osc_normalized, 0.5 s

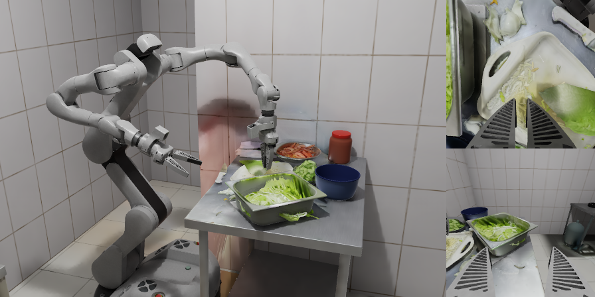R 341 -268 184, 94 -1 -35, -1 -100 1, 119. L 554 85 89, 3 -2 -100, -70 71 -3, 20. Camera 972 -1673 828, -32 88 -34, 94 34 0

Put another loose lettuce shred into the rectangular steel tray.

[0.000, 0.000, 0.000, 0.000, 0.000, 0.000, -0.98, -0.019, 0.036, -0.230, 0.016, 0.022, 0.009, 0.65]
